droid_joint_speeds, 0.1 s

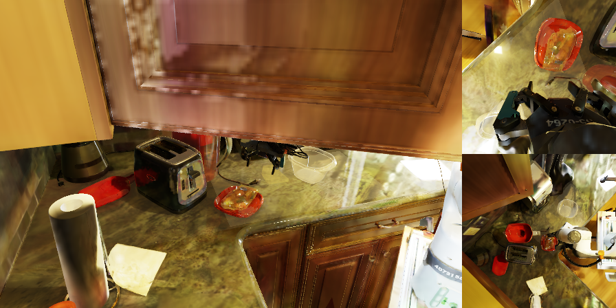R joints 8 6 -12 -127 -4 144 77, 584 -49 107, 15 -6 -99, 97 21 14, 89. Camera 175 780 678, 47 -74 -48, -84 -54 0

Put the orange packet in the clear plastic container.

[0.10, 0.26, 0.07, 0.33, 0.13, -0.23, 0.40, 0.01]
